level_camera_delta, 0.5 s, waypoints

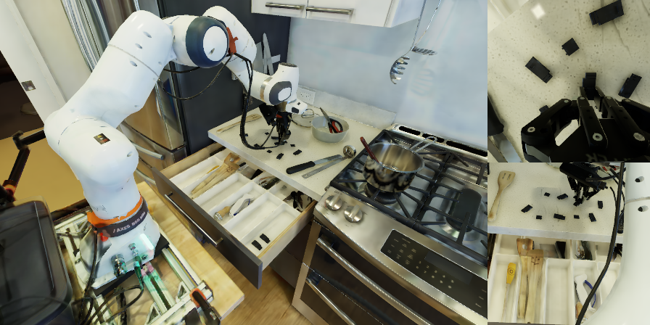R 168 607 930, 1 100 2, -21 -1 98, 18. Camera 638, -1 62 79, 100 1 0

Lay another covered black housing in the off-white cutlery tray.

R467476304499561502482
